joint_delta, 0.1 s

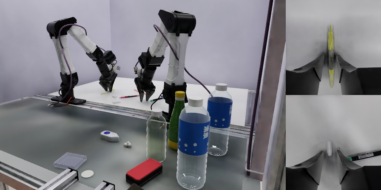R joints 52 85 37 -7 0 -1, 191 -56 18, 33 45 -83, 80 -60 0, 31. L joints -17 80 34 -13 -11 -15, 282 245 18, 54 3 -84, 3 -100 -2, 30. Camera -770 -561 325, 85 45 -26, 47 -88 0

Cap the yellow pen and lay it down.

R499513491515492486499 L500517490530503505499
